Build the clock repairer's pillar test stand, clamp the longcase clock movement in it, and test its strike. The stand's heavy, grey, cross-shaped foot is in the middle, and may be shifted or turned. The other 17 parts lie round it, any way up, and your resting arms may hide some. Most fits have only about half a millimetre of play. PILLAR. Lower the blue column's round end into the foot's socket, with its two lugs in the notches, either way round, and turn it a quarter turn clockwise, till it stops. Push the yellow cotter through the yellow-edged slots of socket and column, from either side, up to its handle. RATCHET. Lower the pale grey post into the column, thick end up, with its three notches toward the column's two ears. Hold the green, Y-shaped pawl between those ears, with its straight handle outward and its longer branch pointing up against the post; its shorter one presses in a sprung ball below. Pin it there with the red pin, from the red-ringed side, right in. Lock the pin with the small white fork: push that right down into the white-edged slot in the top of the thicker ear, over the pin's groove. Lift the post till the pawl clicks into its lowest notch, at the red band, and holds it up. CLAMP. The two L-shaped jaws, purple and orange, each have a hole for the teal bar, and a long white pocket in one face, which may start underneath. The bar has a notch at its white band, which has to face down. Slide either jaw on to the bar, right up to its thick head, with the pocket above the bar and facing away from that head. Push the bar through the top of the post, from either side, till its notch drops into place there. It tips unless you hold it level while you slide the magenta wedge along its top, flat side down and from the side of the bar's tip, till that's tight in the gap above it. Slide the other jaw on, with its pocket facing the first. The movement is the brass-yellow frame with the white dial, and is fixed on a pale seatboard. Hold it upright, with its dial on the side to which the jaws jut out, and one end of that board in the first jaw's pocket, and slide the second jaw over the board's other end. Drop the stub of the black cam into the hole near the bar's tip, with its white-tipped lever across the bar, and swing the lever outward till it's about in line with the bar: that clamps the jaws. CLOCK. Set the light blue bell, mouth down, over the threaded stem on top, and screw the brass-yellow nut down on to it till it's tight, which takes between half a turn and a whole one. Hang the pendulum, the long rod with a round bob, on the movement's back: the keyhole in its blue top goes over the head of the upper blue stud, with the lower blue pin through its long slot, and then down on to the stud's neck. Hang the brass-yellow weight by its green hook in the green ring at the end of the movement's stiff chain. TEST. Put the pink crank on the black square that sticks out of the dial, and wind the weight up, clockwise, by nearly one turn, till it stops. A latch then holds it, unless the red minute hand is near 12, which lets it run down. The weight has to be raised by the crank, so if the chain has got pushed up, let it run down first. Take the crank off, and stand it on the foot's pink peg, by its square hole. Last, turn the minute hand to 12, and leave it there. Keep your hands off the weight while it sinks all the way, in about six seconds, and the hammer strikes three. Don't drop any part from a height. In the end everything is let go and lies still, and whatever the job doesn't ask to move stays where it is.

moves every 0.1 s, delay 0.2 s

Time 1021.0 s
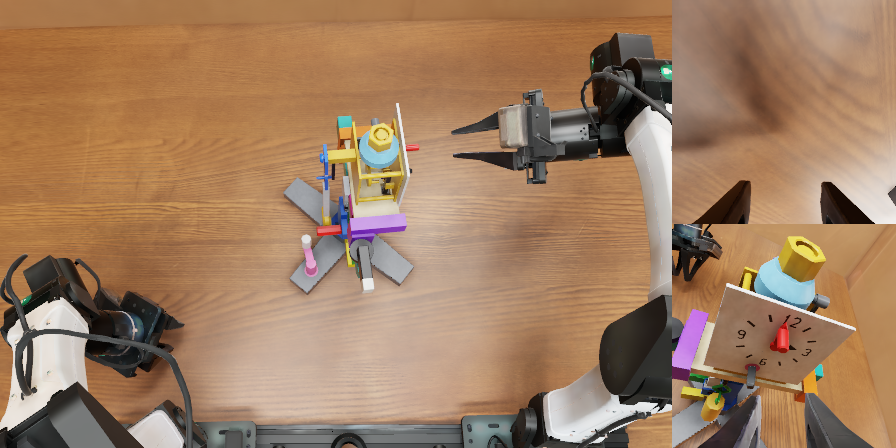C570 R535651331407535508492458590024 L439718284540591511539472588036

hold
hold
hold
hold
hold
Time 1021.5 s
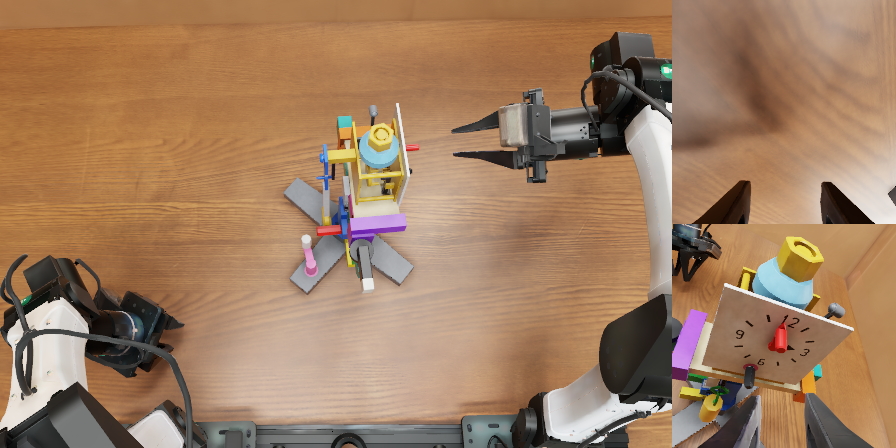C570 R535651331407535508492457590024 L439718284540591511539472588036

hold
hold
hold
hold
hold
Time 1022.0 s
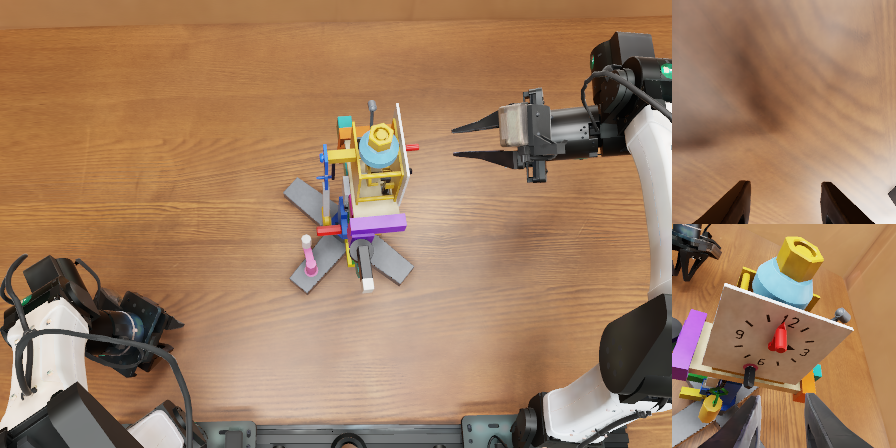C570 R535651331407535508492457590024 L439718284540591511539472588036

hold
hold
hold
hold
hold
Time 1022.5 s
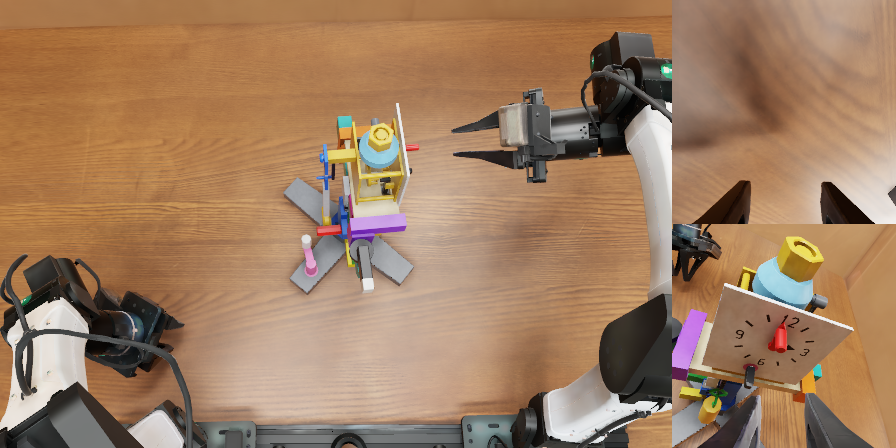C570 R535651331407535508492457590024 L439718284540591511539472588036

hold
hold
hold
hold
hold
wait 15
done
